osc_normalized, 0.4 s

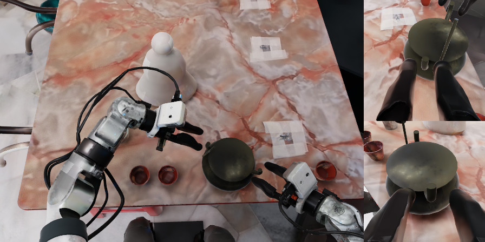R 225 -196 433, 65 63 -43, 69 -72 0, 31. L 309 -55 444, -17 -85 -49, -98 19 2, 18. Camera 76 -11 1059, 41 -1 -91, -3 -100 0

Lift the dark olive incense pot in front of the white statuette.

[0.019, 0.022, -0.026, 0.000, 0.000, 0.000, 0.20, -0.002, -0.018, -0.015, 0.000, 0.000, 0.000, 0.58]
